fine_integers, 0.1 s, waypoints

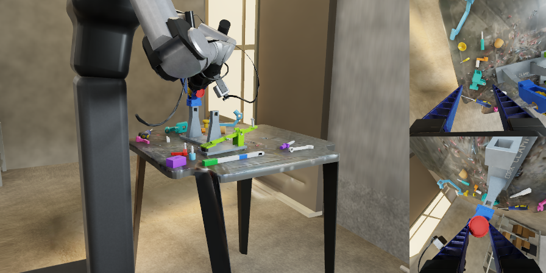R 311 92 187, 18 74 -64, -90 -15 -42, 41. L 341 271 171, 17 -6 -98, -2 -100 6, 69. Camera -218 -1180 325, 39 90 -22, 92 -40 0
31126,9206,18700,-18848,13237,3979,4069,34063,27096,17062,30739,-196,2604,6905

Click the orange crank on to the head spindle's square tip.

31117,9129,18731,-18841,13236,4013,0,35323,28049,12342,30702,-521,2779,6903
